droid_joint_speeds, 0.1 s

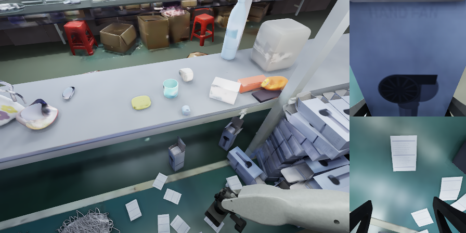R joints -46 -46 100 104 90 48 40, 341 -122 146, 4 2 -100, -71 71 -1, 75. L joints -30 12 -19 -79 -7 -35 38, 208 -11 86, 41 -89 -17, -91 -42 1, 67. Torso joints -67. Base. Head 0 49. Camera 158 60 992, 66 0 -75, 0 -100 0

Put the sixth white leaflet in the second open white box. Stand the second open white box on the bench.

[0.15, 0.00, -0.16, -0.02, 0.14, 0.03, -0.07, 0.16, 0.04, -0.06, -0.01, 0.10, -0.01, -0.09, -0.05, 0.28, 0.000, 0.000, 0.000, 0.00, 0.00, 0.00]
